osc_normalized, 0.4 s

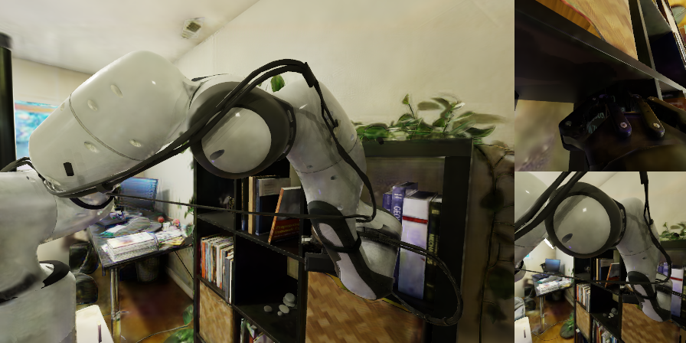R 662 -128 23, 64 43 -63, -55 83 1, 30. Camera 12 -453 327, 72 69 -7, 69 -72 2

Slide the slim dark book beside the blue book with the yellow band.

[0.066, -0.227, -0.002, -0.040, 0.067, -0.233, 0.32]
